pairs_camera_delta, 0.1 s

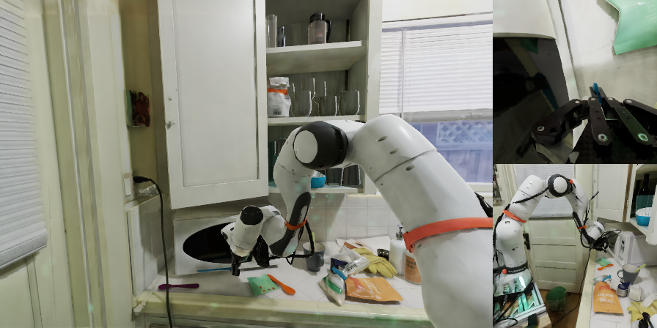R -52 422 916, -21 77 61, -3 61 -79, 6. Camera 563, -2 -100 -9

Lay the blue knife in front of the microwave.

position x=-6 y=+18 z=+4 rotation rx=-0.7 ry=-1.2 rz=+1.3 grip=-6
